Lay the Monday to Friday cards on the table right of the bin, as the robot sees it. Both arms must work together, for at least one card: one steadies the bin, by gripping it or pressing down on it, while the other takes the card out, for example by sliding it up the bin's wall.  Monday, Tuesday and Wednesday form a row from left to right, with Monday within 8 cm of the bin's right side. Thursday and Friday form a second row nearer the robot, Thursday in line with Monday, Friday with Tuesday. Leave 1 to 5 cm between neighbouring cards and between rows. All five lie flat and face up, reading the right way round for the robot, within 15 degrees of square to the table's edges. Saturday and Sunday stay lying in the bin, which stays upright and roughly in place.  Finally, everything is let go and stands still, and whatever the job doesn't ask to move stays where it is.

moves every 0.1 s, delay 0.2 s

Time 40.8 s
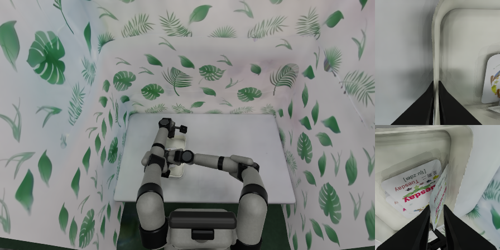C557 R458793386460585534411456506020e558725338 L464807427500600495492495400005e458722345

R492497499500499515494
R494499499499499511490
R496500500499500506492
R497499501500500503494
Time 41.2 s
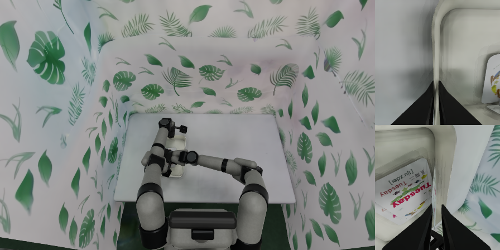C557 R456792387444576533421439505011e561728336 L464807427500600495493495400005e458722345

R499499501
R507489501500500504500
R513479500500500506500
R520471499501500508500
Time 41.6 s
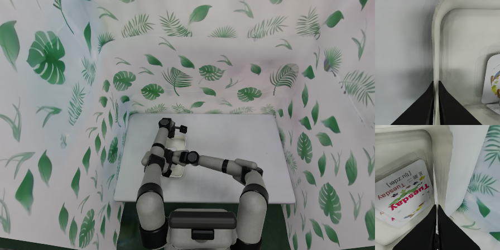C557 R456792387441574533423437505002e563729335 L464807427500600495492495400005e458722345

R524469499501500508500
R518482502501501505500
R509494503
hold
